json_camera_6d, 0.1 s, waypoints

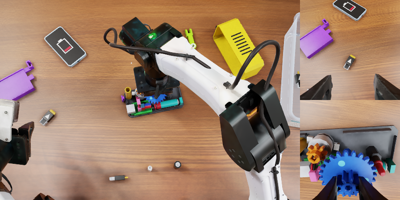R 14 -25 878, -2 33 94, 99 -14 7, 22. L -285 56 736, 8 -45 89, 99 12 -3, 43. Camera 906, 1 -31 -95
{"right": {"position": [0.014, -0.025, 0.878], "rotation": [-0.152, -0.933, 0.325, 0.988, -0.139, 0.065], "gripper": 0.022}, "left": {"position": [-0.285, 0.056, 0.736], "rotation": [0.093, -0.886, -0.455, 0.992, 0.119, -0.029], "gripper": 0.043}}

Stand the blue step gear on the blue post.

{"right": {"position": [0.013, -0.022, 0.886], "rotation": [-0.140, -0.935, 0.325, 0.990, -0.125, 0.065], "gripper": 0.000}, "left": {"position": [-0.285, 0.056, 0.736], "rotation": [0.085, -0.892, -0.443, 0.993, 0.111, -0.032], "gripper": 0.043}}
